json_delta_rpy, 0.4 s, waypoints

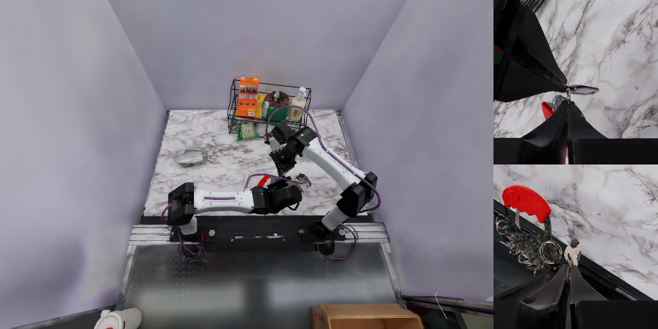R 216 -96 197, 6 25 -97, 55 -82 -17, 3. L 181 -92 196, 79 -43 -45, -62 -60 -51, 1. Camera -162 59 956, 49 -1 -87, -1 -100 1

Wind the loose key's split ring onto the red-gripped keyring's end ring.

{"right": {"position": {"x": -3.5, "y": 2.8, "z": -1.4}, "rotation": {"roll": 0.2, "pitch": 1.0, "yaw": 1.0}, "grip": 0.00}, "left": {"position": {"x": 0.0, "y": -0.3, "z": -0.1}, "rotation": {"roll": -0.2, "pitch": 0.0, "yaw": 0.0}, "grip": 0.00}}
